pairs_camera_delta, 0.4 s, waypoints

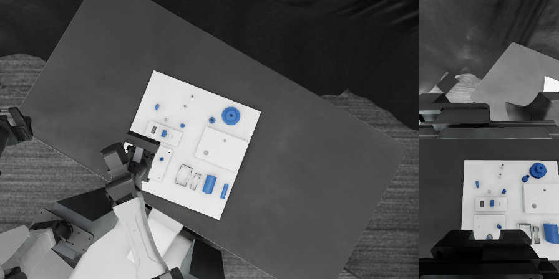R -203 80 1106, 16 -35 92, 93 36 -2, 13. L -529 -46 975, -10 -70 71, 99 -11 4, 74. Camera 1194, 0 -5 -100

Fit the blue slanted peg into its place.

R: position x=+0 y=+2 z=+5 rotation rx=-1.8 ry=+0.9 rz=+0.0 grip=-13 | L: position x=+1 y=+0 z=+0 rotation rx=-0.1 ry=+0.1 rz=+0.0
